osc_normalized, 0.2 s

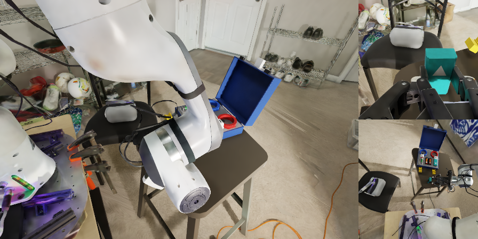R 393 -56 -19, 15 93 -35, 99 -15 1, 36. Camera 223 -494 441, 41 65 -64, 86 -52 3

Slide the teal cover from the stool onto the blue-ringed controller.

[0.010, 0.019, 0.109, -0.034, -0.027, 0.030, 1.00]
